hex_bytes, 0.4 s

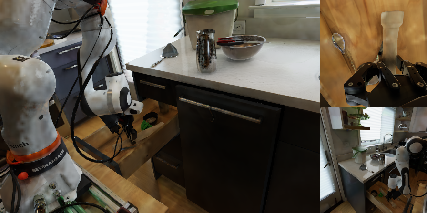R -226 643 798, 0 100 0, -54 -1 84, 35. Camera 360, -7 51 86, 99 13 0

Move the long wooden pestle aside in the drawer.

9108E25DE7648126D9FE9
